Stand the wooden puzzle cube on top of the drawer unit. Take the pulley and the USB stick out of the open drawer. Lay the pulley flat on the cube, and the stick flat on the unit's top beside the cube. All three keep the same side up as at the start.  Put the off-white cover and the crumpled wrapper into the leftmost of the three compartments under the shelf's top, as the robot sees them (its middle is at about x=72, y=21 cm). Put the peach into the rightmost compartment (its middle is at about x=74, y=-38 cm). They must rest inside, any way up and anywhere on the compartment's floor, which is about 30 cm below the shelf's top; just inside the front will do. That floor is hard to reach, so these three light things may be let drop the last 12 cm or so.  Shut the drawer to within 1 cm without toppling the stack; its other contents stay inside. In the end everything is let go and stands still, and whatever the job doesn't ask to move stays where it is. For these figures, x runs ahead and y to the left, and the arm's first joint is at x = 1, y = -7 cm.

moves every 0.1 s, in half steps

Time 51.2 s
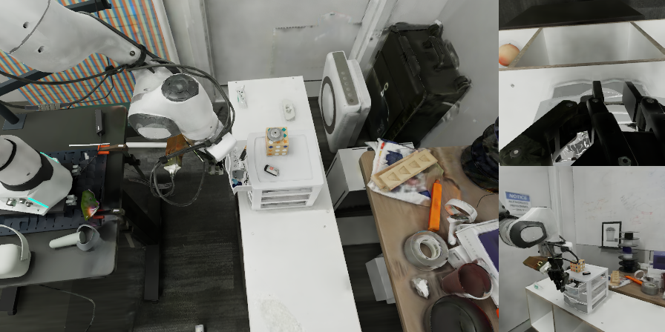C563 R478706356518598500496500600027e377568355

R565500511501498476500
R551498508500498486500
R547494507500498492500
R545492508
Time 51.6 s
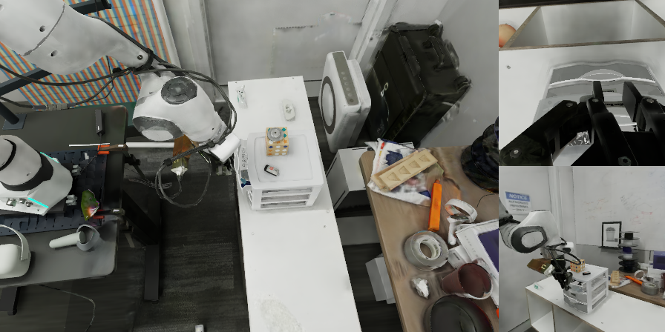C563 R484706356524597500496501600027e381570356

R547492509
R538492509
R530494510
R520494508
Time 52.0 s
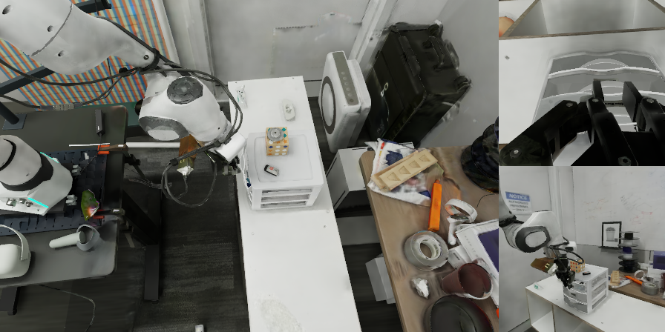C563 R488706356526597500496501600027e382571357

R514494508
R511494508
R510492510
R510494510
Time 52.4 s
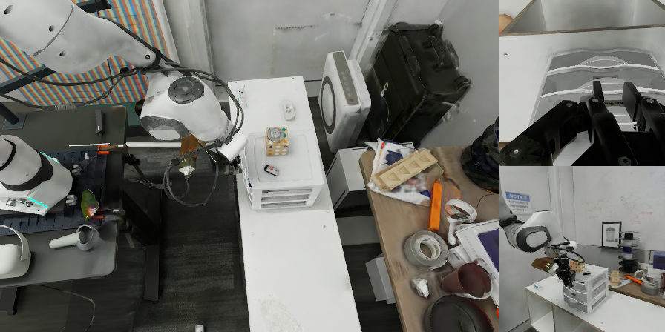C563 R489706356526596500496501600027e383572357

R506496508
R501498504
hold
hold
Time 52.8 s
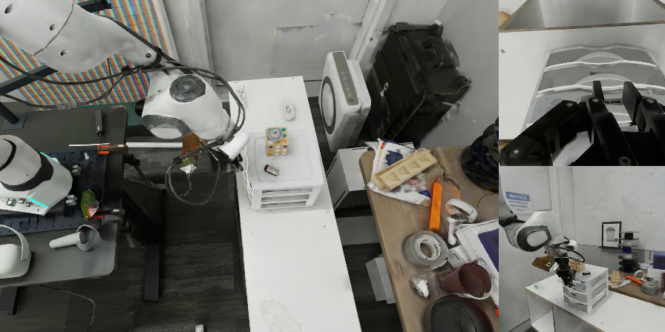C563 R490705357526596500495501600027e383572357

hold
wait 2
R476502499
R455504498
R441510526507516501536
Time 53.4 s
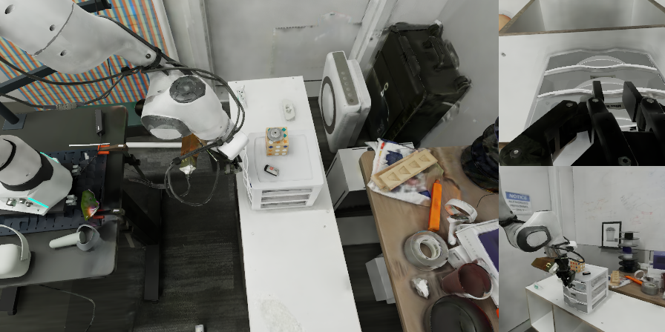C563 R488707357525597500496501600029e383572358

R433512555514534503536
R459516611523564503533
R485520653530586504523
R513526675534600505513
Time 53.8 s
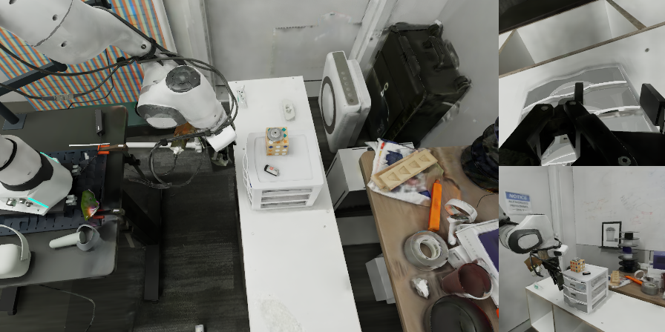C563 R483709369522597504519491598059e381571360

R538536676535608507500
R566542665533606510500
R588546656531602511500
R615544643527594510500
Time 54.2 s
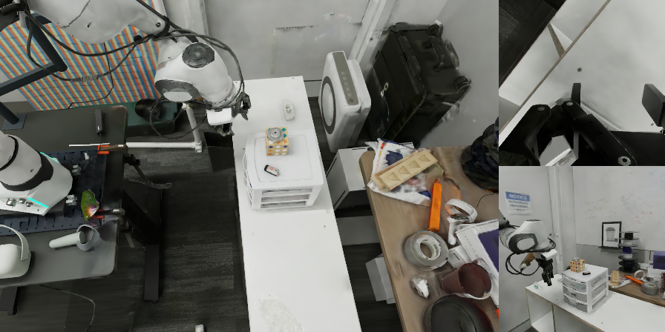C563 R488712396522597512565477572063e386578373

R635544634526586508500
R653540621521578507500
R665538611518570507500
R667542601517562505500
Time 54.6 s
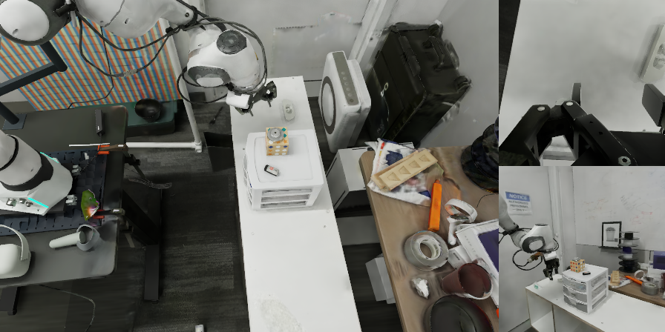C563 R505717415522596517588473538063e395592384

R667548596513558504500
R637560572509544503500
R610568554506532500500
R573554532501520499500
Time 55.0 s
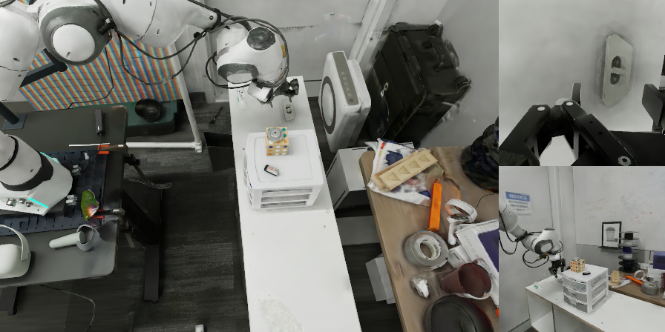C563 R524724428523596519595474515063e405612390

R547534515499512499500
R530512507499508499500
R520496503499508499500
R516492498499506499500
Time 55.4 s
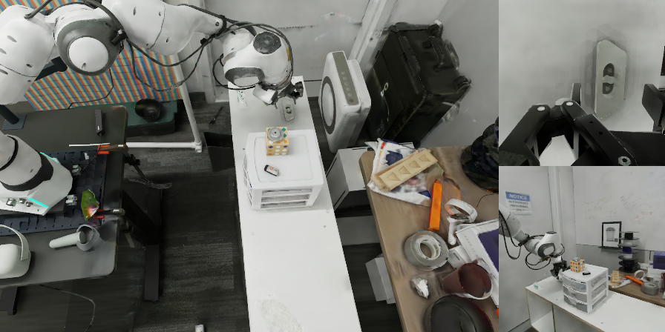C563 R528728430524595519596474512063e408620390

R511492497499506499500
R507498496496506499500
R503502497
R500504497
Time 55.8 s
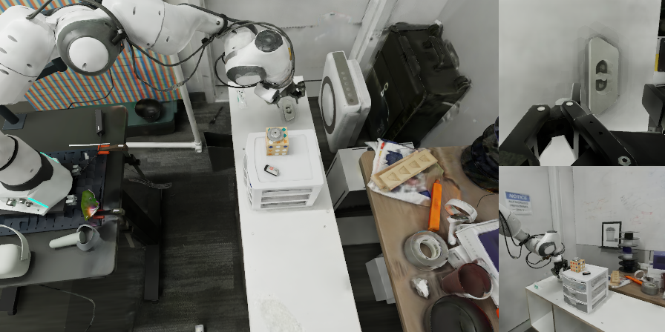C563 R529727430524595518596474510063e408620390

R497504500
hold
hold
R500498497
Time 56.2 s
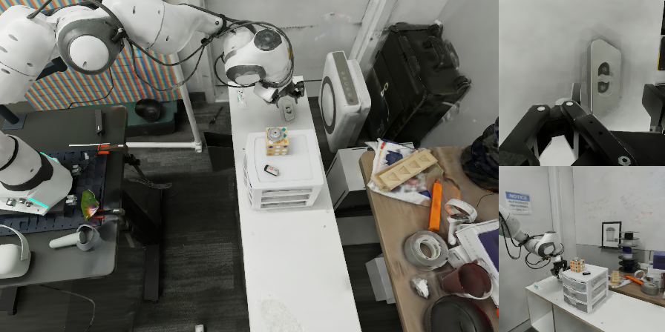C563 R529728430525595517596474510063e407621391

R501498496
R500498497
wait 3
R504512501501508499500
R509526506503518497500
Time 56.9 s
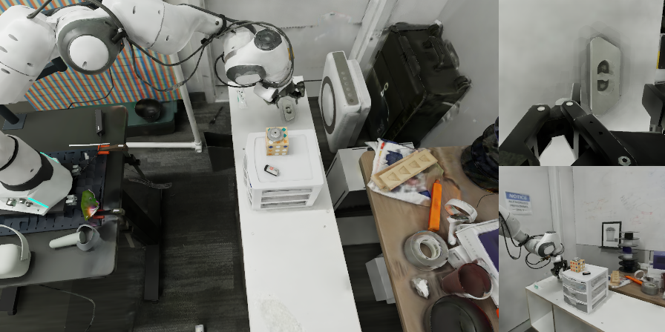C563 R529728430525596516596474508063e408621391

R514542508503516497500
R519556513501512496500
R521556512501506496500
R524550512
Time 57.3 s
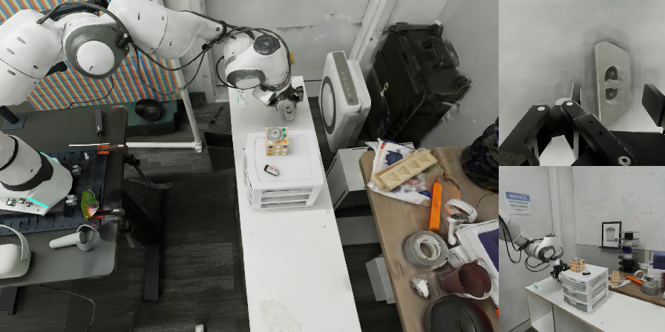C563 R529733430525596515597474503063e408625392

R523532508
R523516505
R517506500503500497460
R513502498501500499460
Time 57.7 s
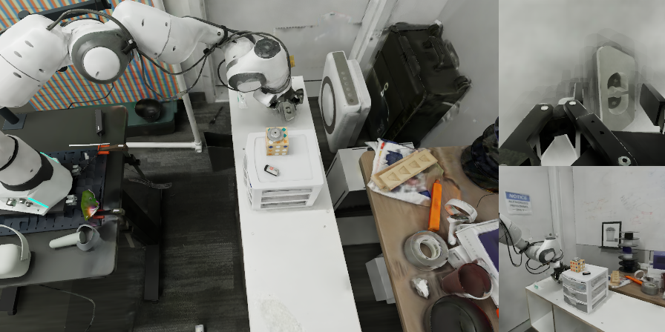C563 R530738431526596514596474503059e409630392

R508502497501500499460
R507502498500500500460
R507504498500500500460
R506504500500500500465
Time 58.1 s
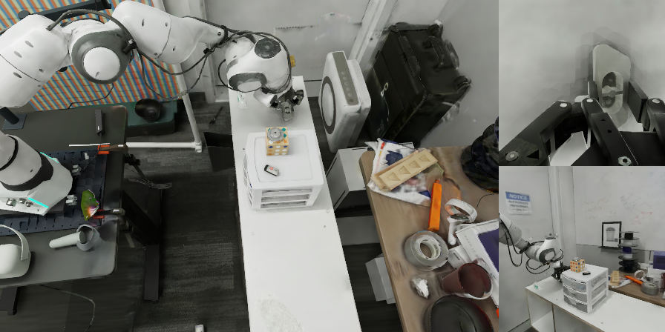C563 R531737431526595514596473503035e409630392

R506504500500500500465
R504504499500500500465
R503504500
hold
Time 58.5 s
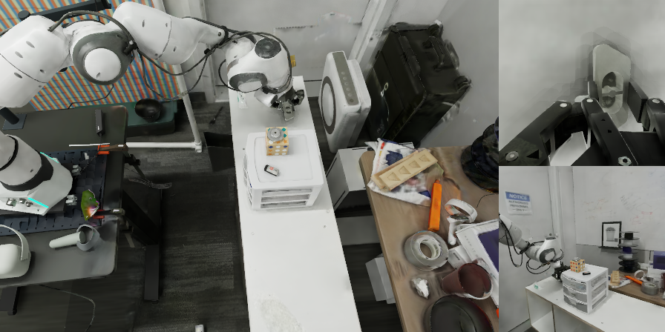C563 R531737431527595514596473503035e409631392

hold
R499504499
R499504499
R499504499
R499504499
R499502499
R499502499
R499502499
R499502499
R499502499
R499502499
R499502499
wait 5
R490474499500496500490
R482446499499492501490
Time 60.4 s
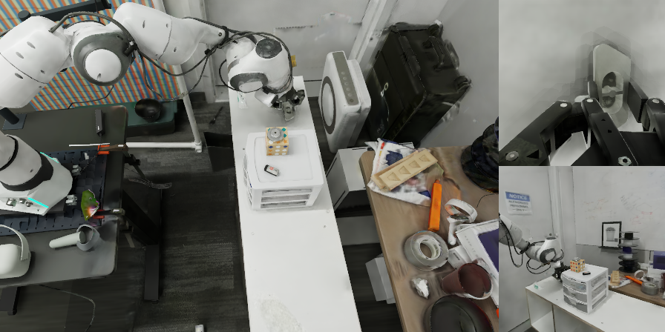C563 R532737431526595514596473503035e409630392

R439416497494474503490
R397386494490458502490
R347382493487440504490
R308388494484428504490
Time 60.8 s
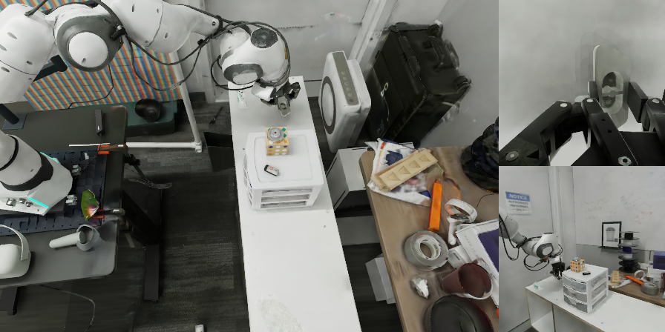C563 R526730430524596513595474518035e406621392

R279418491483420506490
R264446487483414506490
R258472485484412504490
R262484480484410504490
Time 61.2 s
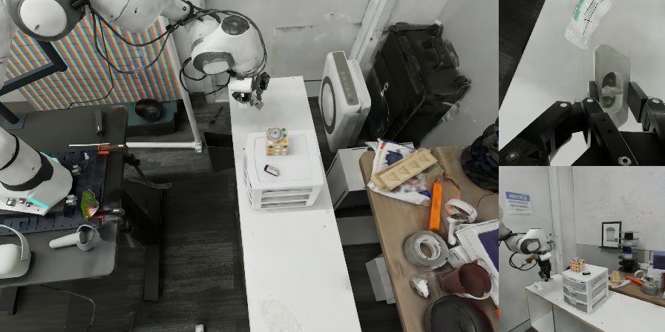C563 R496724429514599509578483560035e393598392

R268490477484412502490
R273490477484412502490
R289508484487420499490
R303528490489428494490
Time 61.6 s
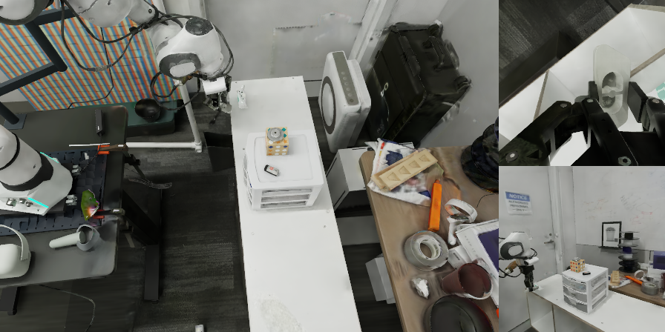C563 R467729427508600503549493587035e385587390

R359572502496456487490
R410608510503482480490
R466636520507504473490
R506654525508516469490
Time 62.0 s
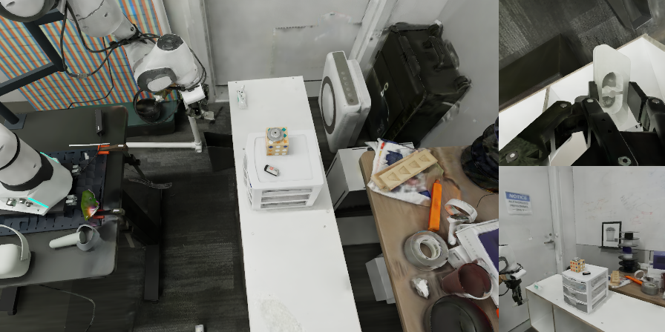C563 R453742429514599503538492592035e383590394

R537656531509522465490
R557652539509520462490
R577642547511518457490
R588634553511514455490
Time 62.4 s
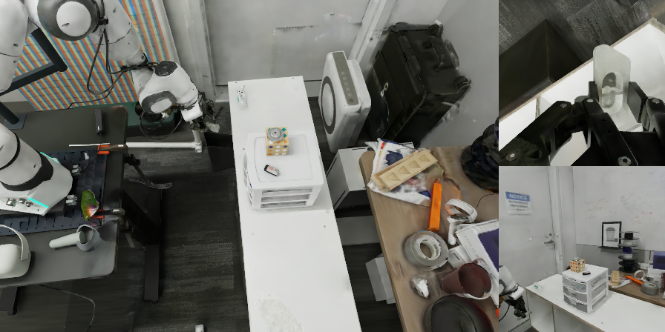C563 R458769431530595504546482587035e389615407

R597614555512510456490
R604596554512506456490
R609570548512504459490
R614548544514502460490
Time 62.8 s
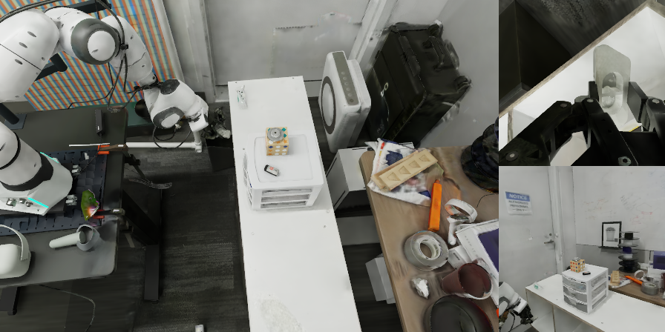C563 R467785436544590506546472585035e390638413

R615530542514498463490
R615518542514496463490
R616512541515496464490
R618510540517496466490
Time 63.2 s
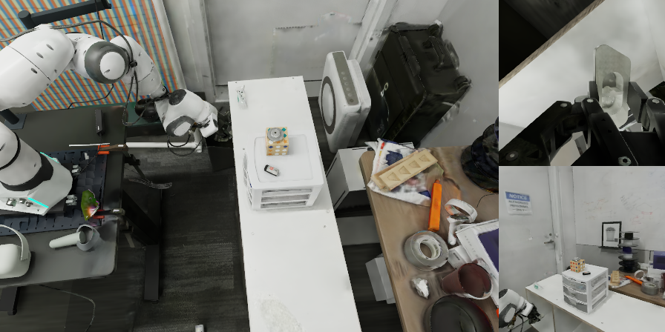C563 R481792439555583510541463583035e390655411

R612506537515494467490
R606504534515494470490
R578496532512496476490
R551488528510498481490
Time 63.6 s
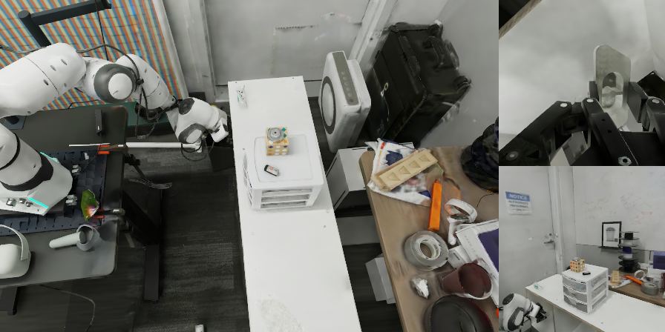C563 R494796441562577515535455582035e392669405

R531480525508498486490
R522474524506498489490
R520470520506500489529
R520468514504500490529
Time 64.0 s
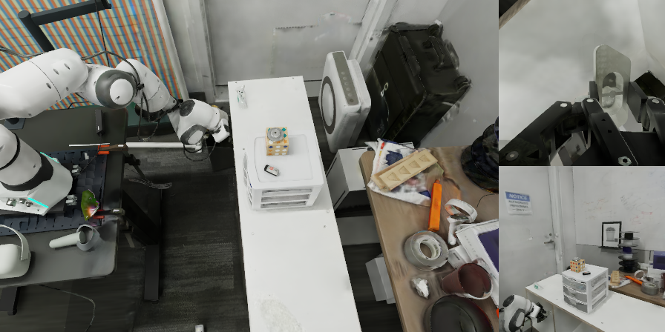C563 R496796443565574518533452581039e391674403

R517472508503500491529
R507482504500498494520
R501492501499498496511
hold
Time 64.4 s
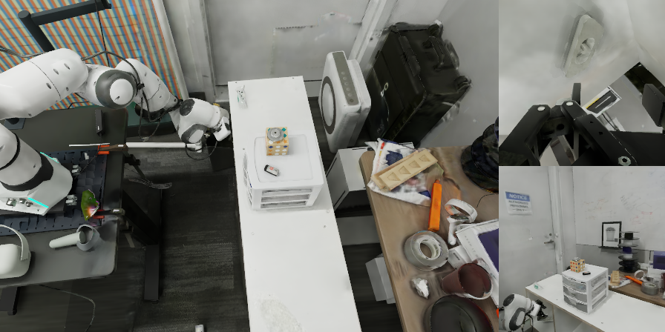C563 R498794444567572519532450580063e391674403

R496500499
R496502499
R497502497
R499502496
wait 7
R470490493496502507500
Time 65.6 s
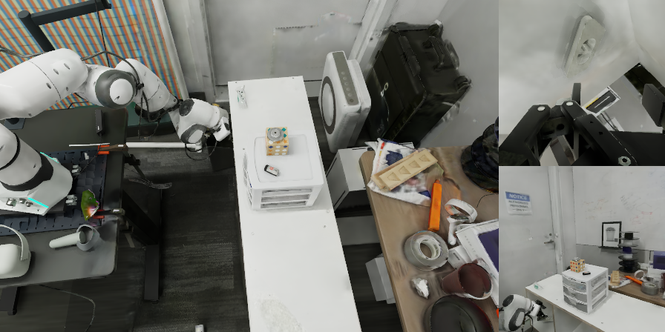C563 R498794444567572518531450581063e391673404

R440480487492504514500
R401468481488506524500
R370454482486508531500
R351434478485508538500
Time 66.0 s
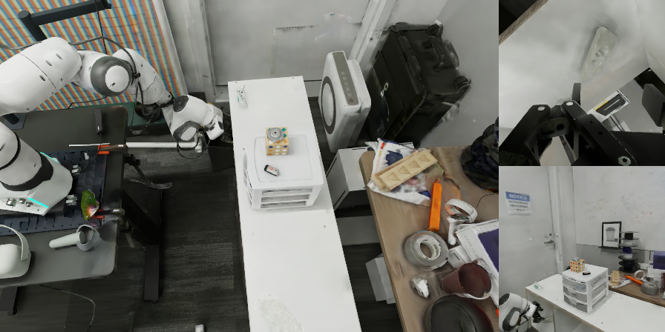C563 R488792442563577514536456582063e389663409

R343420472484506543500
R343394461482502550500
R345372452482498555500
R357340447485492558500
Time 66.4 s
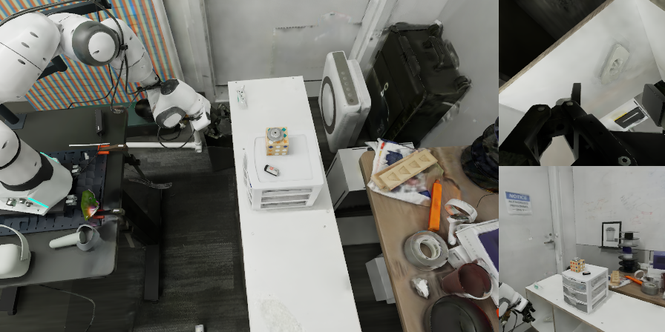C563 R474783439552585507543467584063e388642414

R365318446488486561500
R382300449491480558500
R396290452492476554500
R419284457493472547500
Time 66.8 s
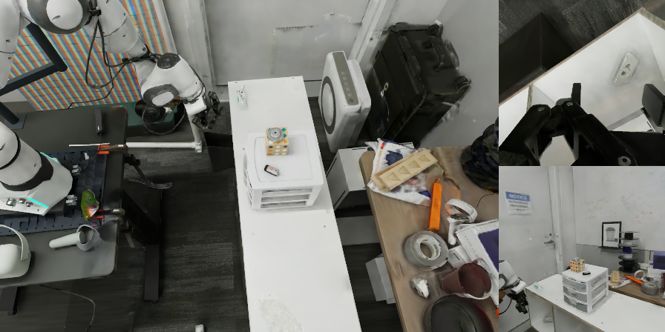C563 R460756432527596503543485589063e386606405

R437282461495470540500
R486300480498494534500
R525318500498518531500
R578370532499556527500
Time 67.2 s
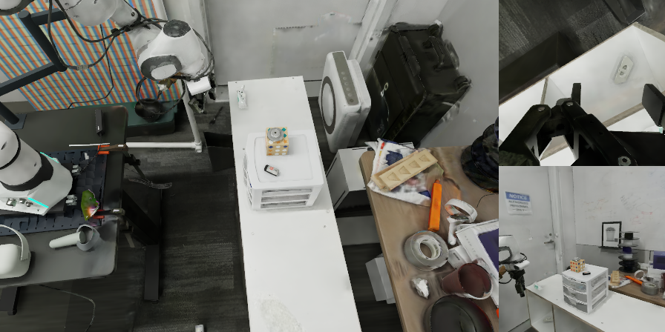C563 R460728430510599504545492589063e379585392

R620420558497586523500
R648472575496602518500e553602569
R664514581493606516500
R637554569493584510500
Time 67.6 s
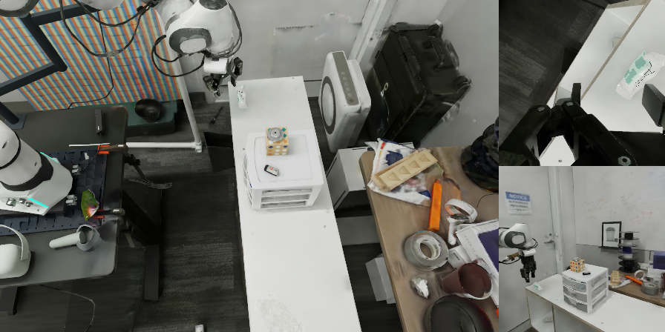C563 R475718437502600504579496562063e382589394

R607578557492560506500
R567570535493534504500
R543544519493520504500
R527516510496510504500
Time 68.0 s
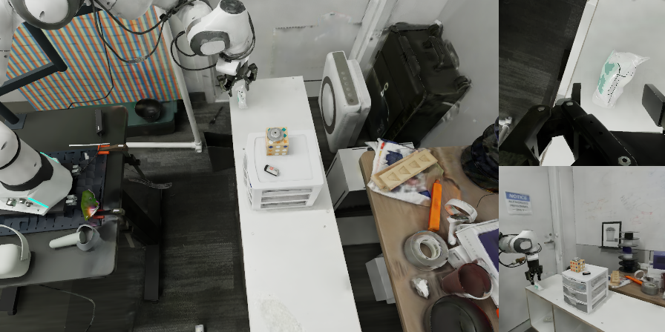C563 R486729443501600500591499542063e389605402

R520496505499508504500
R516488504500506503500
R511488500500506503500
R510494498
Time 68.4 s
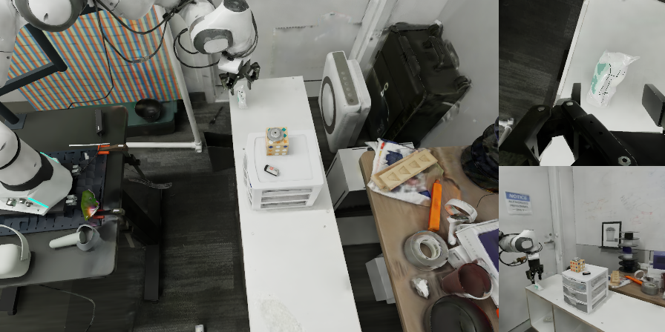C563 R488727444501600500592499540063e390606403

R506500497
R503504497
R500506500
R499504501
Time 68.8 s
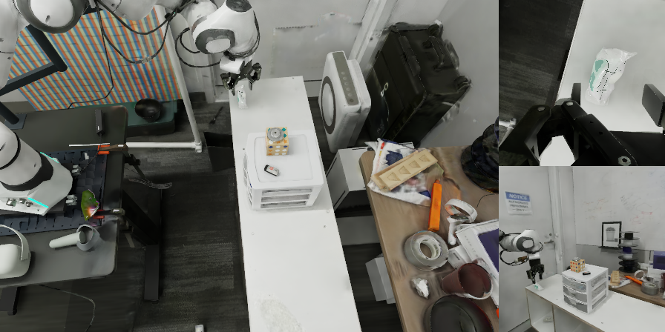C563 R488728443500600500592500539063e390607402

hold
hold
hold
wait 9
R500504497500514500500
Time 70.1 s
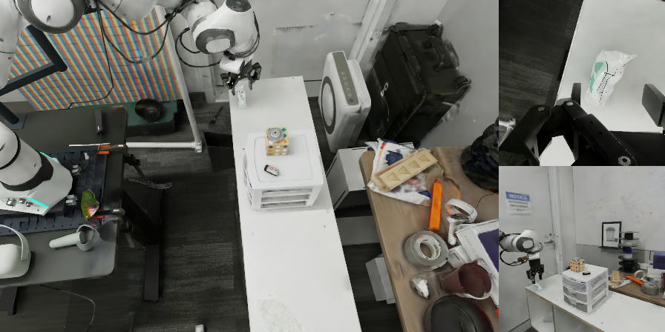C563 R488728444500600500592500538063e390607403

R501508499501530499500
R501518496501544499500
R500526494501550499500
R500546494501538499500
